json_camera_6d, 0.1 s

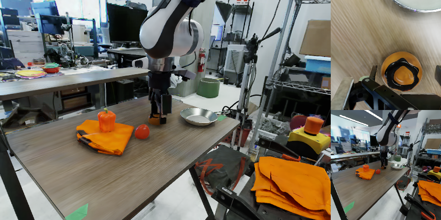R -25 30 680, -5 93 36, 35 35 -87, 88. Camera 300, 6 -93 -37
{"arm": {"position": [-0.025, 0.030, 0.680], "rotation": [0.935, -0.087, 0.344, 0.352, 0.351, -0.868], "gripper": 0.088}}

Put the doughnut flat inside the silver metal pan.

{"arm": {"position": [-0.028, 0.029, 0.685], "rotation": [0.934, -0.079, 0.350, 0.353, 0.371, -0.859], "gripper": 0.088}}
